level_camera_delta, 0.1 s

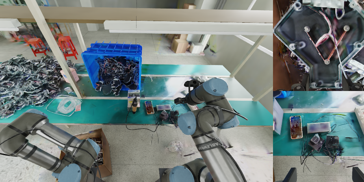R 315 561 445, 0 89 45, 100 -1 1, 88. L -580 1237 301, 0 100 0, 99 0 17, 55. Camera 967, 1 71 70, 100 -1 0

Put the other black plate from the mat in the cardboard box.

L500503500500500500459
